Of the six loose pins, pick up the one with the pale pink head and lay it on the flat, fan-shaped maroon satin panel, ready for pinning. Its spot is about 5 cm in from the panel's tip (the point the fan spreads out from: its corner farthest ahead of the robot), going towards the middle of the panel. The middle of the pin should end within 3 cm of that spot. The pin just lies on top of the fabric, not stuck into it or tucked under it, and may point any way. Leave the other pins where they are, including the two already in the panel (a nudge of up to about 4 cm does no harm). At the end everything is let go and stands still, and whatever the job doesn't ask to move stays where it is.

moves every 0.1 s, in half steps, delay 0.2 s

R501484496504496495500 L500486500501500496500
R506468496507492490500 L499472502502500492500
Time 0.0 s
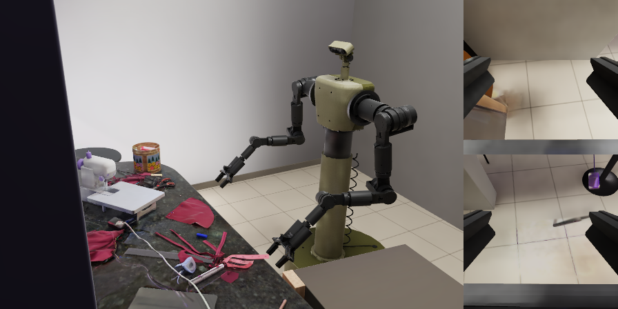C519 R479749807432570477469501595080e604689850 L541748611431569477467499595079e668689649 E500537

R507434492515482480500 L499442504504502487500
R509406486522472471500 L498418506506502481500
R507394485522470469500 L496408505506500481500
R507394485522472469500 L496408505507500479500
R505394485524472472500 L496408505507502479500
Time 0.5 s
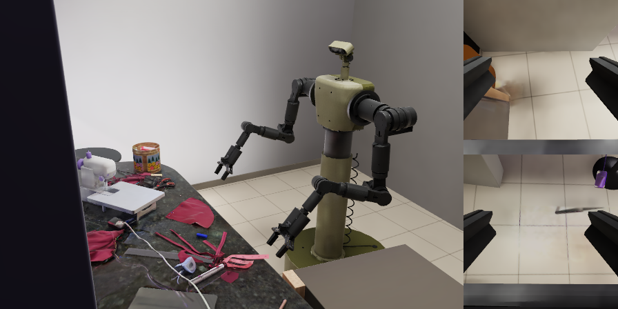C519 R481733804450583477453496588079e585684850 L541734612440577480468499595078e659687643 E500537

R506392487524472472500 L496406505504502480500
R505388485522474469500 L496406505504502480500
R503388484522474471500 L496406505507502479500
R507398485521474473500 L496412505506500481500
R506406487521476475500 L494416504505500485500e409434496
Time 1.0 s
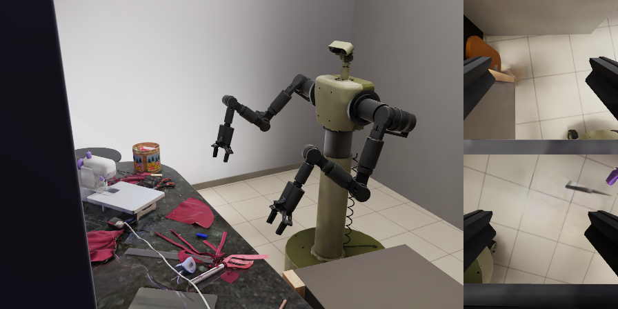C519 R484705799482597487429496570079e549662841 L542709613457589485469501595078e633677634 E500537

R502432492514484483500 L497442503504502489500e438452503
R501458496507492490500 L497464503502502492500
R502484501504498495500 L497484501
L498496499
hold
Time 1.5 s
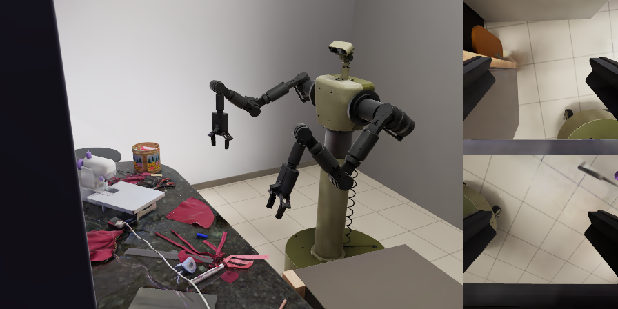C519 R485687796499600498418501557079e534639830 L541693613467594488469501595078e615665632 E500537

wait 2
B505501505
B509503509
B514505513
B517506514
B518507515
B518507515
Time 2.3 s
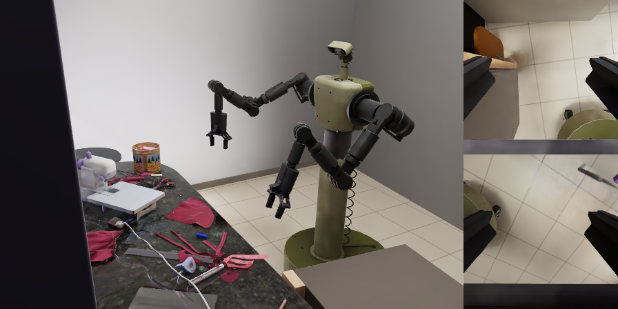C519 R483687793500600498417501556079e531638827 L541693611467594488468501595078e614664630 E500537

B518507515
B518506515
B518506515
B518506515
B518506515
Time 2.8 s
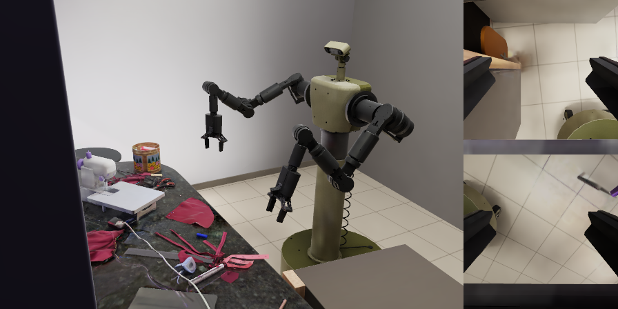C519 R476687783500600498415501553079e524638819 L541693603468594487465501594078e614664625 E500537

B518507515
B518507515
B518507515
B518507515
B518506515
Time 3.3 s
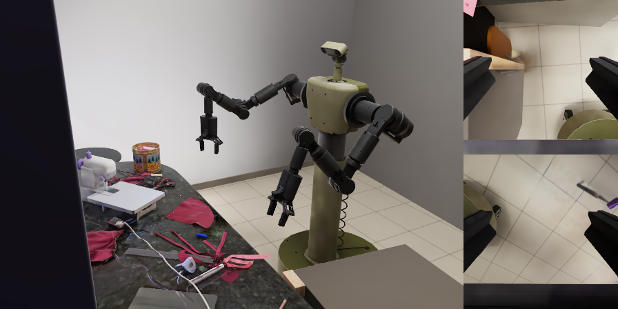C519 R470687773500600498413501550079e516638810 L542693595468594486462501592078e613664620 E500537

B518506515
B518506515
B518506515
B518507515
B518507515
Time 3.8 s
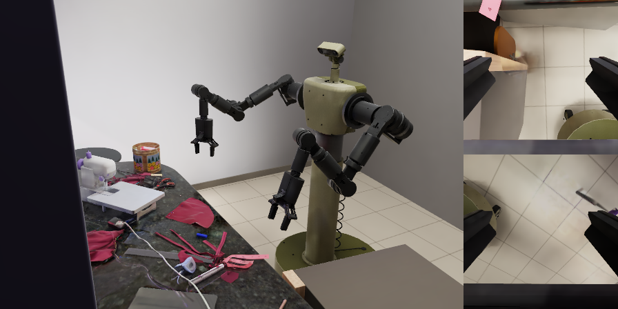C519 R465687762500600498412501547079e509638802 L542693588469594485458501591078e613664615 E500537

B518507515
B518506515
B518506515
B518506515
B518506515
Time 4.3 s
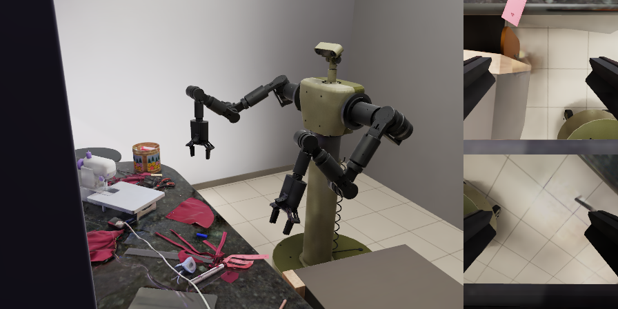C519 R459687752500600498410501543079e503638793 L543693580469594484455501589078e613664610 E500537

B518507515
B518507515
B518507515
B518506515
B518506515
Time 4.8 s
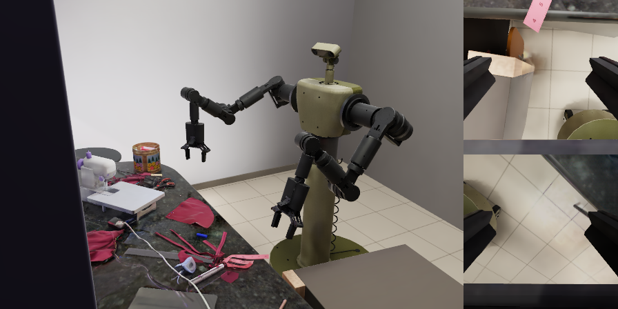C519 R455687741500600498408501540079e496638783 L545693573470594482452501588078e614664605 E500537

B518506515
B518506515
B518506515
B518506515
B518507515
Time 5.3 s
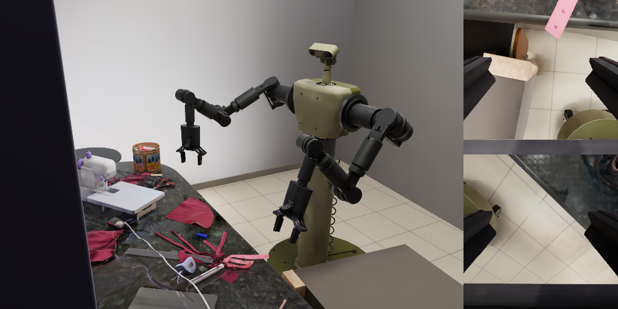C519 R450687730500600498407501537079e490638774 L546693565471594481448501586078e614664600 E500537

B518507515
B518507515
B518506515
B518506515
B518506515
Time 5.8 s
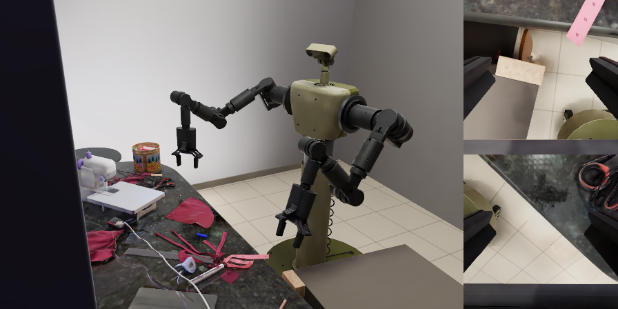C519 R446687719500600498406501533079e485638764 L548693558471594480445501584078e615664595 E500537

B518506515
B519506515
B519506515
B518506515
B518506515
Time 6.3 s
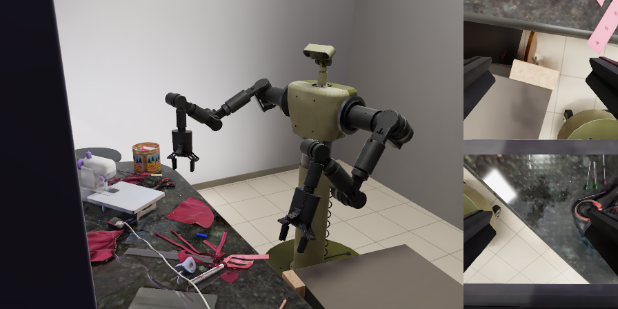C519 R442687708500600498405501530079e479638755 L551693550472594479442501582078e615664590 E500537

B518506515
B518506515
B514505510
B509503506
hold
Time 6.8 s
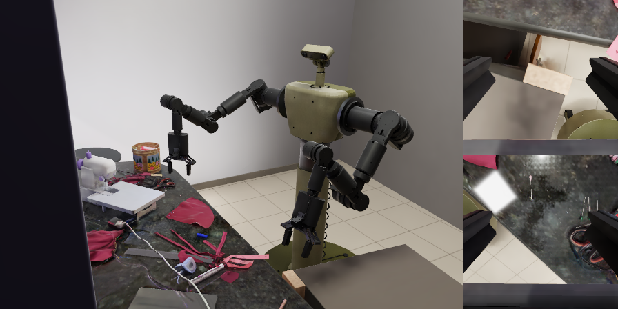C519 R439687697500600498404501526079e475638745 L553693543473594478439501580078e616664586 E500537

hold
hold
hold
R509508502500500500460
R515516504500500500460
R518540506500500500460
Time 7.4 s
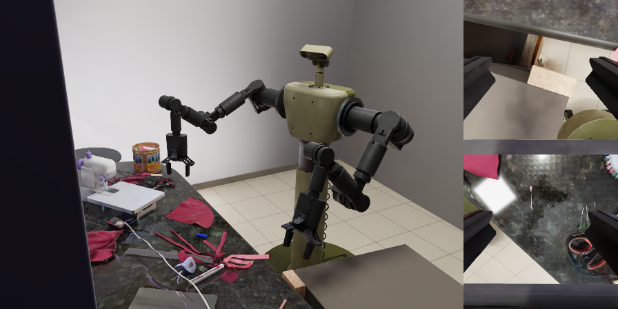C519 R439687694500600498403501526074e473639743 L553693542473594478439501579078e616664584 E500537

R521560506502500501470
R513550503502500501490
R504532501
R502524501
R500520500
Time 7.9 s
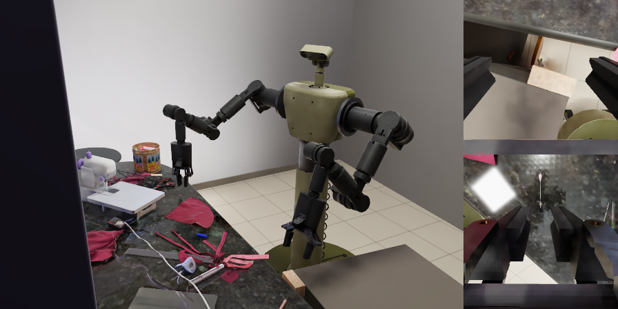C519 R443698696500600500403500526020e477647746 L553693542473594478439501579078e616664584 E500537

R500512500
hold
hold
hold
R495510484500500497495
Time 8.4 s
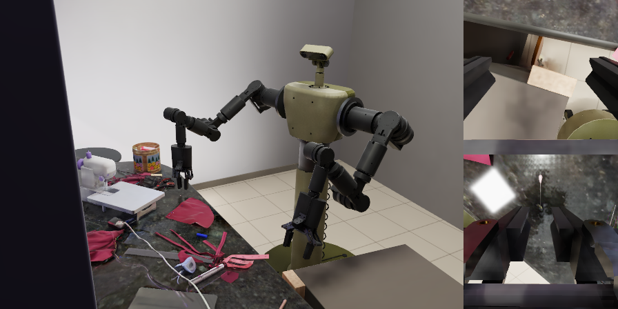C519 R443701696500600500403500526020e478649746 L553693542473594478439501579078e616664584 E500537

R489518466500498497495
R492520468500498500495
R494520475
R497516488
R500510497
R500510500
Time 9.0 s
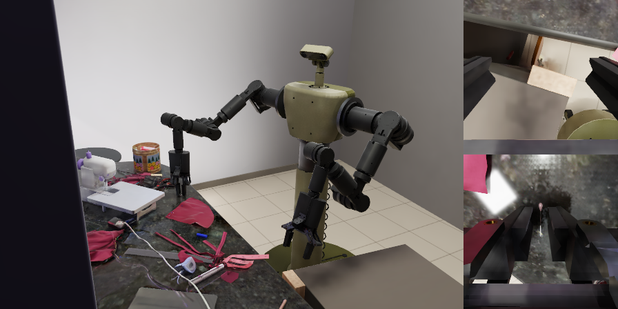C519 R441706690501600500403501526015e478647742 L553693542473594478439501579078e616664584 E500537

R500508500
R500504500500500500495
R500502500500500500495
R501502498500500500495
R503504502501500498495
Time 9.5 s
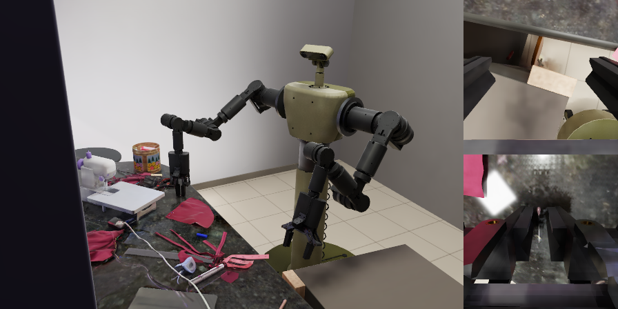C519 R441707689500600499403501526012e479647742 L553693542473594478439501579078e616664584 E500537

R500500500500500500495
R500500503500500500495
hold
hold
hold
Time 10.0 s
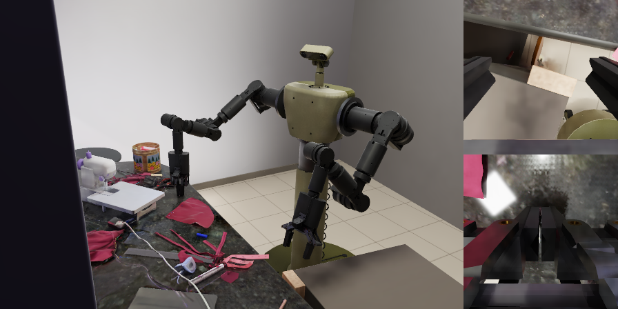C519 R441707689500600499403501526002e479647742 L553693542473594478439501579078e616664584 E500537

R500486500500500500507
R500472500
R500438490
R499408482
R497432465
R497466455
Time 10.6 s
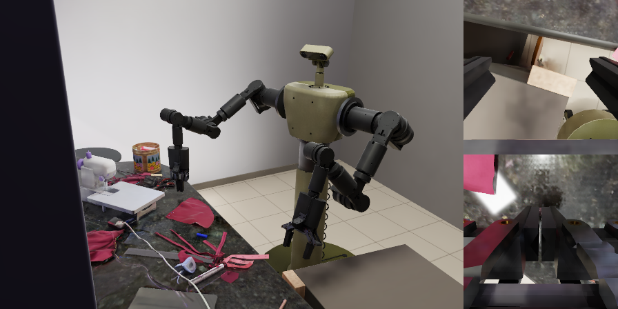C519 R441698688501600500403501525002e477643740 L553693542473594478439501579078e616664584 E500537

R499486472
R501496493
hold
hold
hold
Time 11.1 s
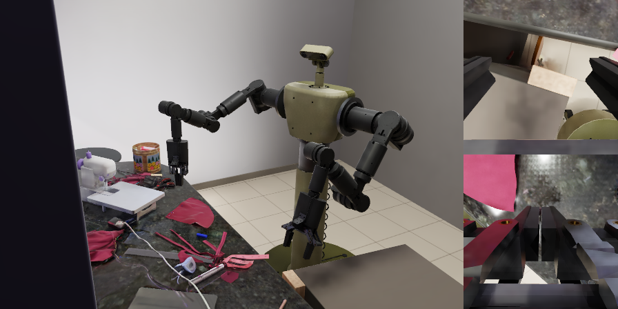C519 R441690682501600499403501525002e477634733 L553693541473594478439501579078e617664584 E500537

B505503505
B510505510
B514507513
B516508516
B517508516
B517508517
B517508517
B517508517
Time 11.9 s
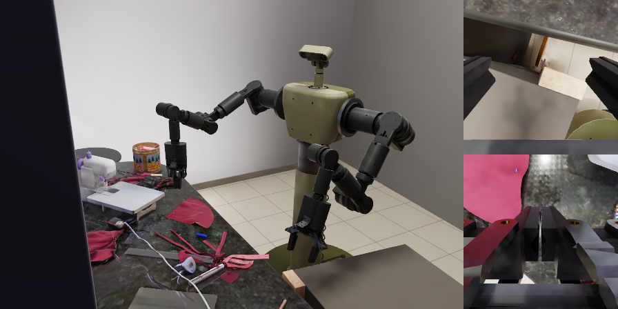C519 R440690672501600499402501522002e474634725 L557693536474594477436501577078e618664580 E500537

B517507517
B517507517
B517507517
B517508517
B517508517
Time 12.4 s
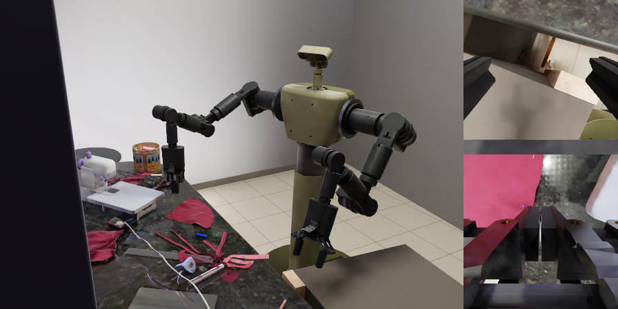C519 R439690660501600499402501518002e471634714 L561693528475594476433501574078e621664575 E500537

B517508517
B517508517
B517508517
B517508517
B512505512
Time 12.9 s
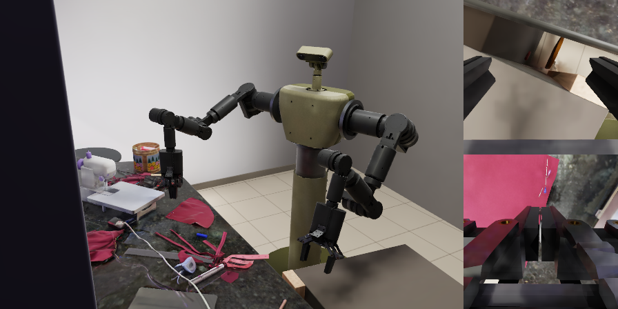C519 R438690648501600499401501514002e468634703 L566693521476594475430501572078e624664571 E500537

B508503507
hold
hold
hold
hold
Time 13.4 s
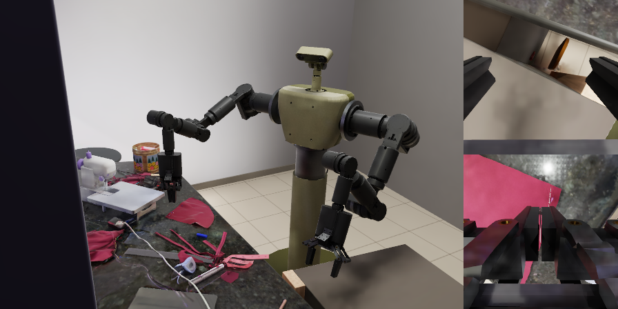C519 R438690640501600499401501511002e467634696 L569693517476594474428501570078e626664568 E500537

R510526490
R520554481
R517568486
R509570494
R504544499
R501518499
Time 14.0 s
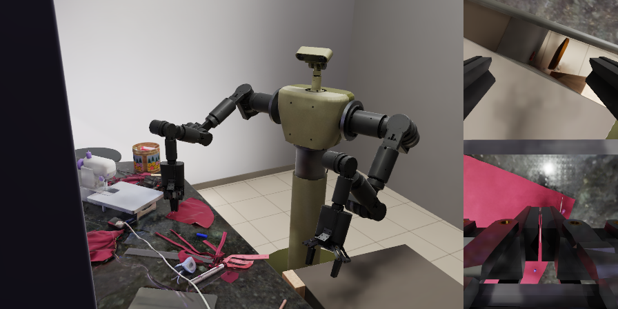C519 R441701637501600499401501511002e470638696 L569693517476594474428501570078e626664568 E500537

R500504500
hold
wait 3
R500500500501500501514
R500500500501500501512
R500500500500500500509
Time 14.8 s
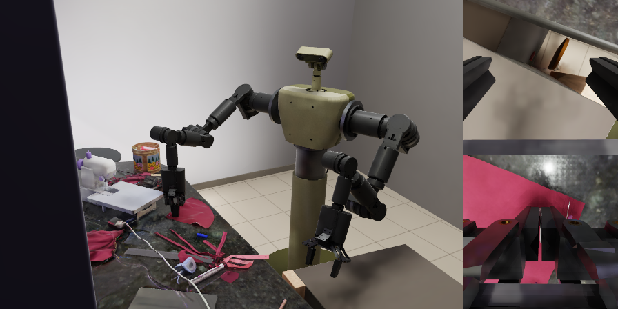C519 R441706637501600499401501511003e471641697 L569693517476594474428501570078e626664568 E500537

hold
hold
hold
R500490500500500500540
R500480500500500500540
R503456503500500500536
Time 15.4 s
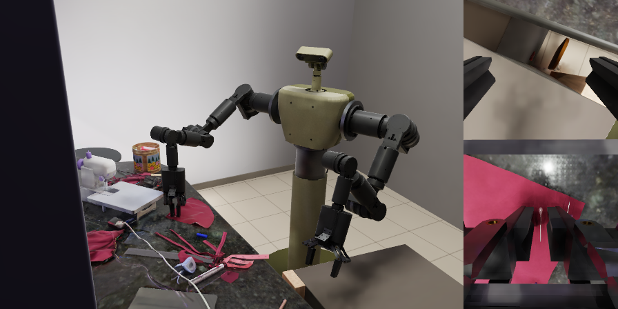C519 R441706637501600500401501511018e471641697 L569693517476594474428501570078e626664568 E500537

R506436506500500500516
R510428516500500500505
R517424526
R517446526
R514468520
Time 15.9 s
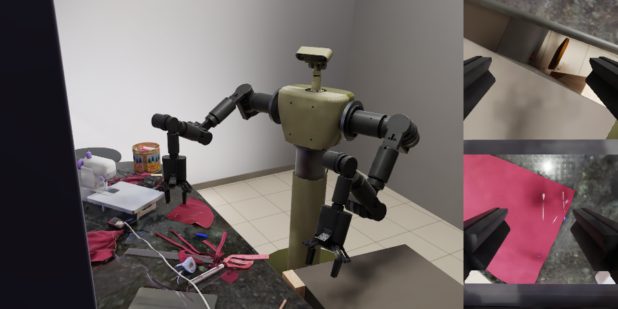C519 R443691640500600500401500511058e469637696 L569693517476594474428501570078e626664568 E500537

R507486510
hold
hold
hold
hold
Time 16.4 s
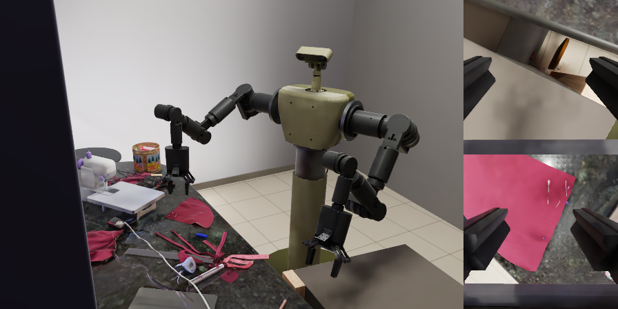C519 R445685643500600500401500511058e468636697 L569693517476594474428501570078e626664568 E500537

hold
hold
hold
hold
hold
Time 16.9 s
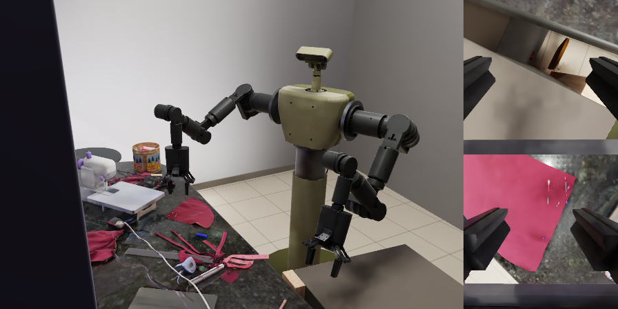C519 R445685643500600500401500511058e468636697 L569693517476594474428501570078e626664568 E500537

hold
hold
hold
hold
hold
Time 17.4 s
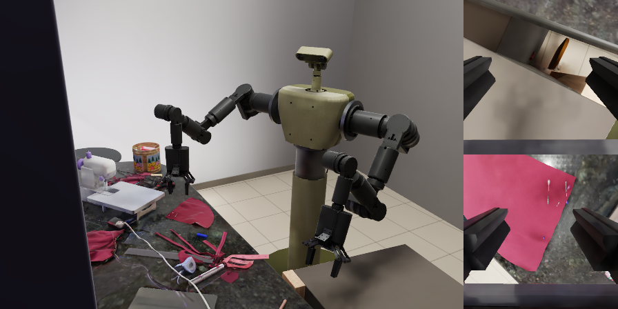C519 R445685643500600500401500511058e468636697 L569693517476594474428501570078e626664568 E500537

done
